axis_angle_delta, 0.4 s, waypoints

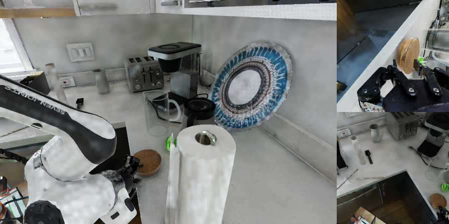R 379 -225 39, 74 32 -60, 54 25 80, 46. Camera 145 -569 514, 65 56 -51, 64 -76 -2

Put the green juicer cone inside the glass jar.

position: 1.6 1.3 6.6; rotation: -0.85 0.20 0.48 16.1; gripper: 8.8
